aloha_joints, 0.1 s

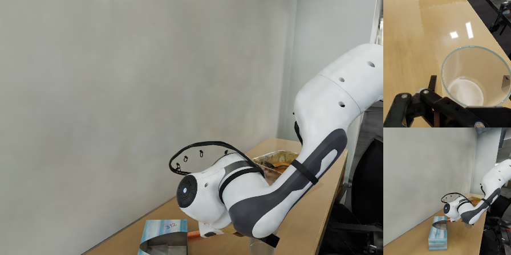R joints 34 40 -3 -96 -28 91 -29, 488 147 63, -27 -74 -62, -94 33 1, 89. Camera 309 771 518, 55 -80 -23, -82 -57 0
[0.593, 0.694, -0.052, -1.675, -0.482, 1.591, -0.514, 1.00]

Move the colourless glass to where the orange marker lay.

[0.588, 0.649, -0.054, -1.741, -0.487, 1.642, -0.507, 1.00]
